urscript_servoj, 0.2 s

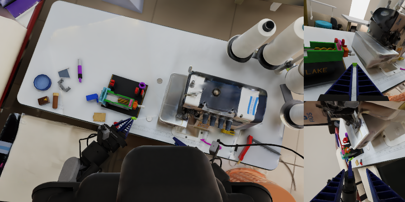R joints 46 -35 22 -125 65 -18 70, 175 -95 137, 72 57 -41, -36 -20 -91, 49. L joints 26 17 -13 -94 -51 -41 25, 261 85 94, 72 -68 -14, -63 -73 28, 10. Camera 145 -1 1159, 18 0 -98, 0 -100 0
servoj([0.7961, -0.6188, 0.3906, -2.1893, 1.1345, -0.3135, 1.2264]) # right
rq_move(135) # right
servoj([0.4451, 0.3004, -0.2336, -1.6345, -0.8988, -0.7094, 0.4342]) # left
rq_move(231) # left

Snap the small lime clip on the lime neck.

rq_move(132) # right
servoj([0.4135, 0.3056, -0.2218, -1.5971, -0.8804, -0.7736, 0.5953]) # left
rq_move(255) # left
